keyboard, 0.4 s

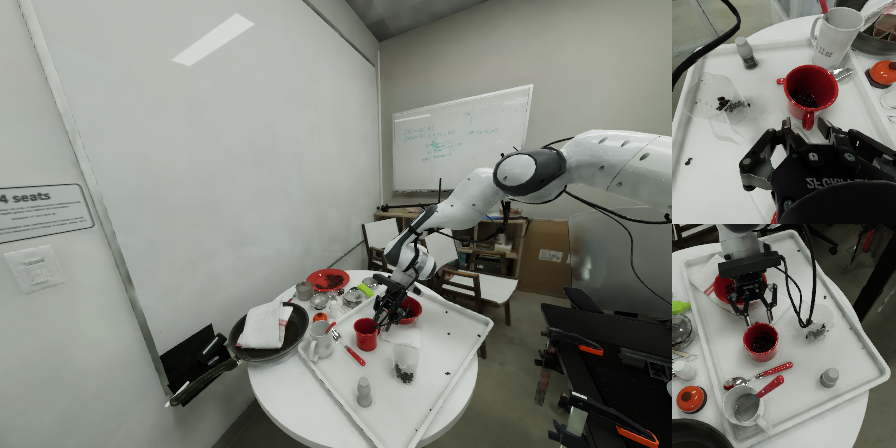R 127 595 677, -53 76 -36, -54 2 84, 48. Camera 658, -2 26 97, 100 7 0

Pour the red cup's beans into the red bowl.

> x4
